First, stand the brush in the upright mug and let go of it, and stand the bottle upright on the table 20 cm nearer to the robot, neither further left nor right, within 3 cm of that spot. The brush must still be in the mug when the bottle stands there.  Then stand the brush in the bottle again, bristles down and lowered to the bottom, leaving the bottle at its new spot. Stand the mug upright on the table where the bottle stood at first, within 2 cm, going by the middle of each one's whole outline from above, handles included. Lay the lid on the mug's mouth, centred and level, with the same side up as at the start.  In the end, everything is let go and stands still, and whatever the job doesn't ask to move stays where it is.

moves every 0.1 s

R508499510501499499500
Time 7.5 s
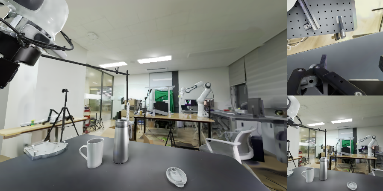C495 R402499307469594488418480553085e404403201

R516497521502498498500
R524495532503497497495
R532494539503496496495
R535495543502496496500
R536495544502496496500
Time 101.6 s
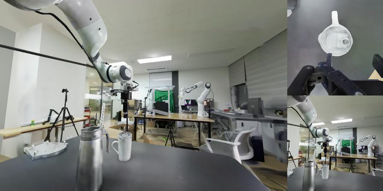C495 R469524408500600500488500599068e433422299

hold
hold
hold
hold
hold
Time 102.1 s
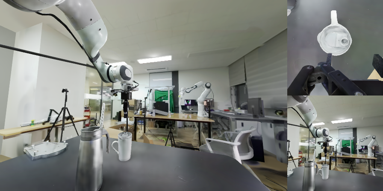C495 R469524409500600500488500599068e433423299

hold
hold
hold
hold
hold
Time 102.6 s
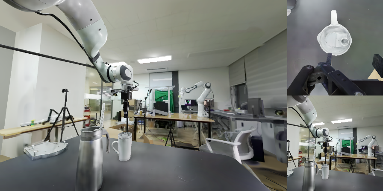C495 R469524409500600500488500599068e433423299

hold
hold
hold
hold
hold
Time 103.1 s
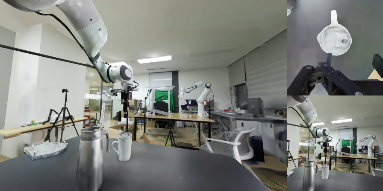C495 R469524409500600500488500599068e433423299

done
